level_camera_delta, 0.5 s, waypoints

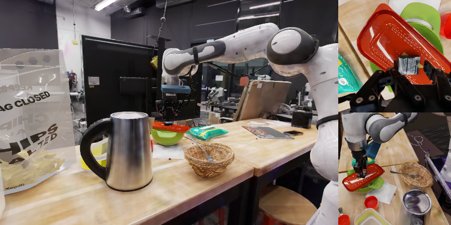R 3 184 872, -1 100 0, -98 0 -22, 55. Camera 323, 1 17 99, 100 -4 0

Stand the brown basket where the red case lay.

R546478299505488478475
